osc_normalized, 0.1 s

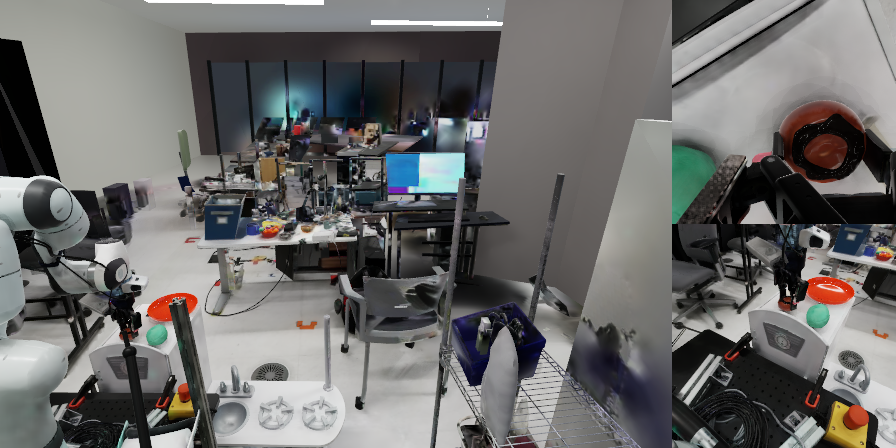R 473 73 20, 0 1 -100, 44 90 0, 61. Camera -531 -693 799, 94 4 -34, 5 -100 0

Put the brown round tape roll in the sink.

[0.003, -0.022, 0.147, 0.027, 0.012, -0.081, 0.53]
